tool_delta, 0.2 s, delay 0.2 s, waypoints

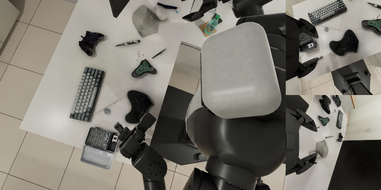R 183 731 573, -81 59 2, 1 -2 100, 92. L -80 859 -10, -16 97 16, 74 23 -64, 84. Camera 940, 0 98 20, 100 0 0

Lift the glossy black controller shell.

L568474550474506561499
